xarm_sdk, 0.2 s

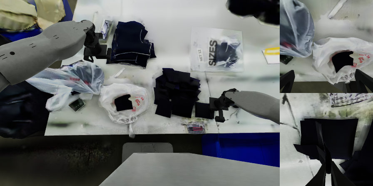R 384 -379 104, 1 1 -100, 13 99 1, 8. L 595 283 313, 1 -1 -100, -1 -100 1, 89. Base. Head 0 69. Camera 159 62 955, 36 1 -93, 0 -100 -1
right.set_servo_cartesian([384.4, -378.8, 104.0, 179.4, 0.4, 172.4])
right.set_gripper_position(74)
left.set_servo_cartesian([594.9, 283.3, 312.9, 179.6, -0.7, -0.4])
left.set_gripper_position(845)
base.move(0.0, 0.0, 0.0)
head.move(0.0, 69.0)

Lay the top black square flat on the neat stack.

right.set_servo_cartesian([387.9, -374.0, 96.5, 179.9, 0.7, 171.9])
right.set_gripper_position(0)
left.set_servo_cartesian([594.9, 283.2, 312.8, 179.6, -0.8, -0.5])
left.set_gripper_position(844)
